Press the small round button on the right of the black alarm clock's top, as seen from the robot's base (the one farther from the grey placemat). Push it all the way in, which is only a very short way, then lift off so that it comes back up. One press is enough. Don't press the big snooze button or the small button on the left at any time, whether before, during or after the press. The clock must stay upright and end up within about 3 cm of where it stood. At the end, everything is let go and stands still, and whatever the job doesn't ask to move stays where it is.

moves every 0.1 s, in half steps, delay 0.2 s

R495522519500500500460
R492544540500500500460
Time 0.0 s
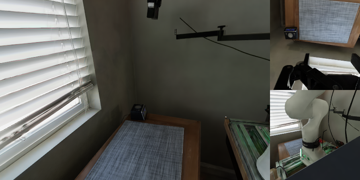C522 R515491378486599504476500403087e618424300

R491546543500500500460
R490560553499498498460
R490566560501496497460
R487572567502496499460
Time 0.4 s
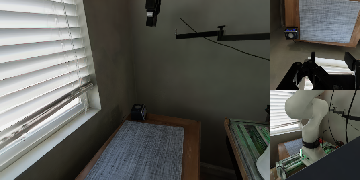C522 R514496381486599504475500403059e616423302

R490556553502496499460
R489558554502496499467
R487560555500496500477
R487566562500496500487
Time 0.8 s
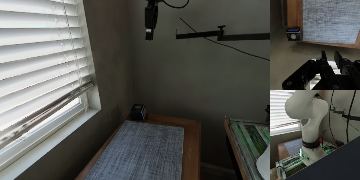C522 R513505389487599504474500403019e609421306

R488554550
R484558550
R478558551
R475564558
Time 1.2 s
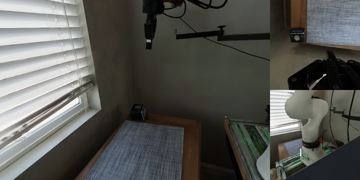C522 R512515397488599504474501403001e602419311

R478550549
R479554553
R476558557
R475566562
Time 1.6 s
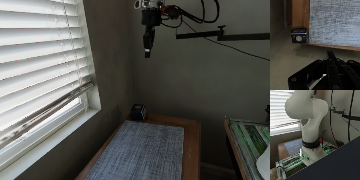C522 R511524403488599504475501403001e594419316

R479554553
R478558556
R478562559500496500500
R476568564
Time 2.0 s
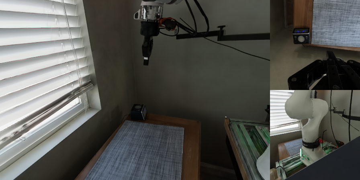C522 R510533409487599503475500403001e584419321

R480554555
R481560557
R480564559502496499500
R480572566
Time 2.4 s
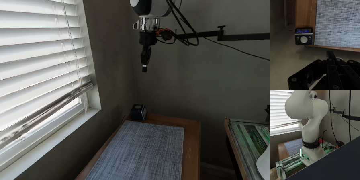C522 R508542416487599503475499403001e574422326

R485558556
R485562559
R483566560
R478574563
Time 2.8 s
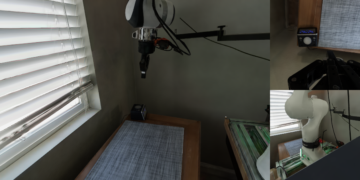C522 R507552422488599503475500403001e563426331

R482560554
R480566555502496499500
R478570556
R476578560
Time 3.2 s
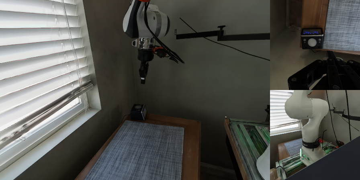C522 R506561428489599503475500403001e555432337

R479562550
R482568554
R480572555
R476574557
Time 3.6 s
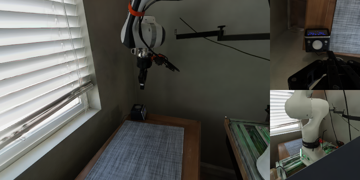C522 R505571434490599503476500403001e548439344

R479564550
R482560547
R480552540
R481544538
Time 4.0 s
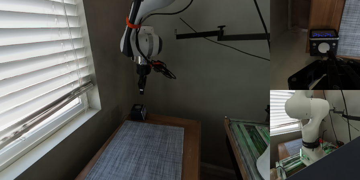C522 R504581439491600503476500403001e543446350

R481538533
R483532529
R484526527
R484522524
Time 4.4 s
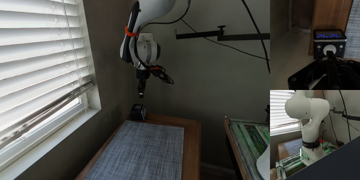C522 R503588443491600503476500403001e541452354

R486518523
R485518521
R485518521
R486514518
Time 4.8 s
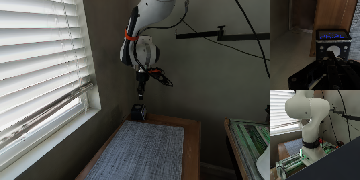C522 R503591445491600503476500403001e540455356

R488510515
R489506512
R489502512
R487500510
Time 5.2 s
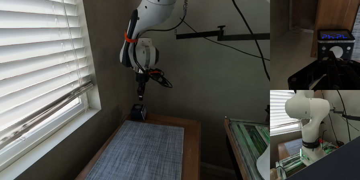C522 R502593446491600503476500403001e539456357

R489500509
R491500508
R496502505
R498502504
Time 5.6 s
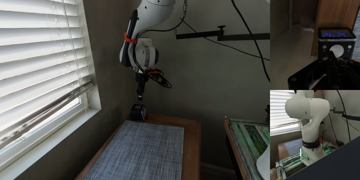C522 R501593447490599503477501403001e540457357

hold
hold
hold
hold
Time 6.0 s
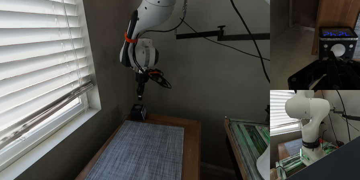C522 R501593447489599503477501403001e540457358

hold
R500510504
R501520509
R500530512
R500534514
R500528512
R498524508
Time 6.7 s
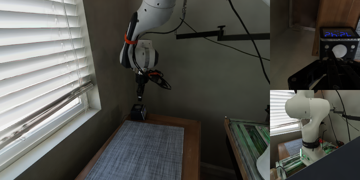C522 R501596448489599503477500403001e539459359

R499520506
R497516502
R498516501
R496516498
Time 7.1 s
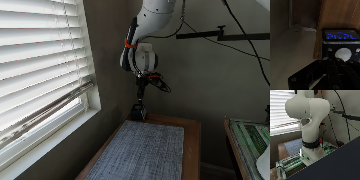C522 R501600449489599503477501403001e539462361

R497518495
R497514495
R498510497
R498510497
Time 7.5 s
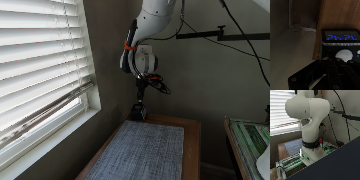C522 R501602449489599503477501403001e538463361

R500510496
R500508496
R500508496
R500508496
R500508496
R500508496
R500508496
R500508496
R500508496
R500508496
R500508496
R500494496
R500480496
R500454496
R500430496
R506400491497500499540
R517376485496500498540
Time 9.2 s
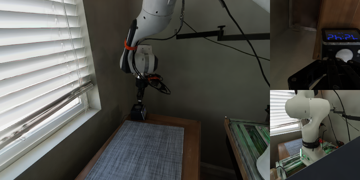C522 R500601449488599504477501403001e539462361

R533368477495500496540
R544368468496500493540
R548386461496502493540
R549404458494502494540
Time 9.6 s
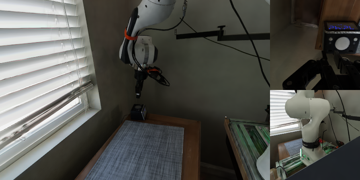C522 R499588451486599505478502402027e541456358

R542434458494504494540
R536458463493504493536
R529474468495504492527
R525480473495504492517
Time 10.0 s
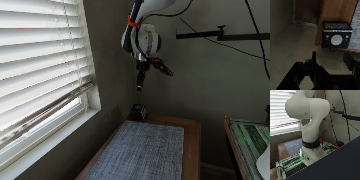C522 R502577450485599505479501402065e545448354

R522482475495504492508
R521480477497504492500
R517480482497504495500
R512482485
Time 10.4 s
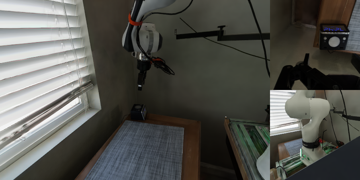C522 R504576448487599504479501402088e546447353

R506488491
R503496498
R500502500
R499506503
